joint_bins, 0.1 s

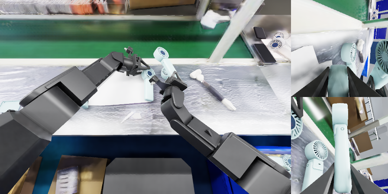R joints -13 14 48 -86 47 -24 51, 587 -98 101, 98 -16 -12, 3 -49 87, 23. L joints 45 -12 -52 40 102 -10 -53, 672 22 43, 17 -85 -50, -7 -52 85, 31. Torso joints 62. Base. Camera 217 26 549, 50 0 -87, 0 -100 0

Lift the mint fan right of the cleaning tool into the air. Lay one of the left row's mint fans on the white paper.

128 128 128 128 128 128 128 0 128 128 128 128 128 128 128 127 128 128 128 128
